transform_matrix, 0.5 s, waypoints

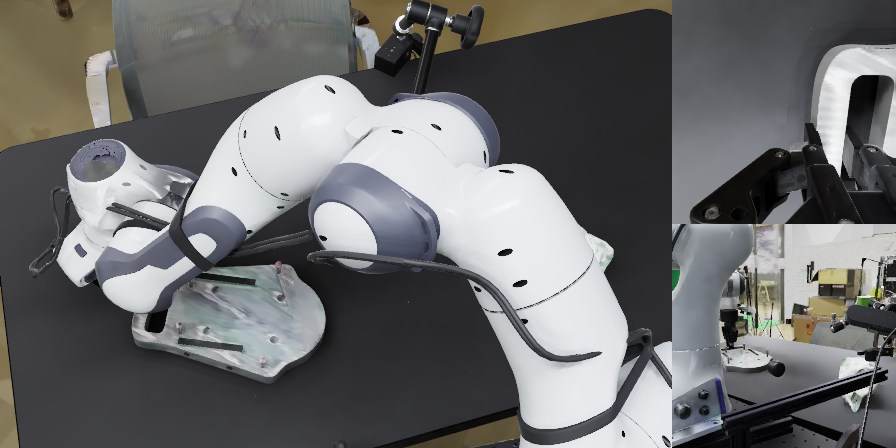R 477 465 33, 1 0 -100, -33 -95 -1, 22. Camera -267 341 1251, 56 -13 -82, -21 -98 0
matrix: 0.946 -0.325 0.006 0.477 -0.325 -0.946 0.004 0.465 0.005 -0.006 -1.000 0.033; gripper: 0.022

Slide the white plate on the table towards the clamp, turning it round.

matrix: 0.511 -0.860 0.004 0.558 -0.860 -0.511 -0.003 0.406 0.005 -0.002 -1.000 0.026; gripper: 0.000
